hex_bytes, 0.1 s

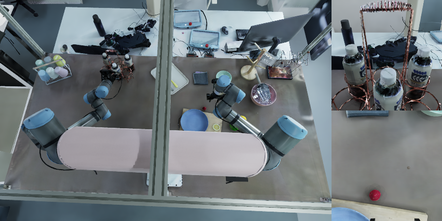R 351 1429 616, 0 100 -1, 100 0 -4, 58. L -432 1399 840, 3 57 82, 100 0 -4, 28. Camera 1608, -1 94 35, 100 1 0

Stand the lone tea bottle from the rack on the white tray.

8008008008008008005728037F884C7FC80280539E
